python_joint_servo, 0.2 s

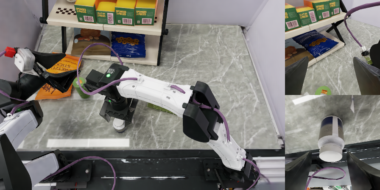R joints 62 135 121 -77 1 79, 178 112 86, 1 0 -100, -27 -96 -1, 66. L joints 21 71 23 72 68 -23, 313 263 266, 67 -72 16, -73 -68 1, 85. Camera -52 32 755, 45 -2 -89, -1 -100 2
right.servo_j([1.086, 2.348, 2.114, -1.353, 0.015, 1.376])
right.gripper.move(0.066)
left.servo_j([0.372, 1.241, 0.403, 1.253, 1.182, -0.400])
left.gripper.move(0.085)

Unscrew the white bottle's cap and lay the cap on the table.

right.servo_j([1.089, 2.356, 2.120, -1.365, 0.011, 1.378])
